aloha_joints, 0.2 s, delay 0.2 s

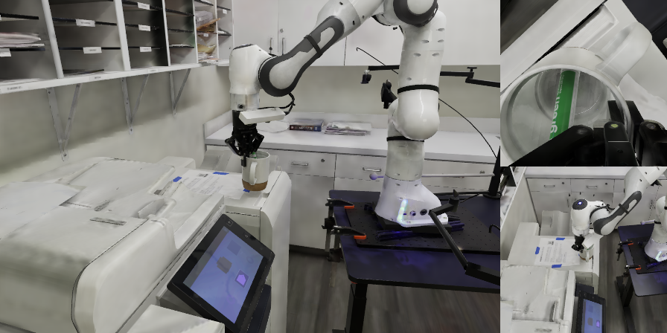R joints -4 -1 13 -131 0 130 59, 508 79 107, 0 0 -100, 78 62 0, 8. Camera 390 1055 454, 10 -93 -35, -99 -10 -1
[-0.076, -0.024, 0.230, -2.278, -0.001, 2.270, 1.033, 0.09]

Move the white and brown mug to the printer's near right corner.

[-0.082, -0.035, 0.219, -2.298, 0.004, 2.275, 0.842, 0.00]
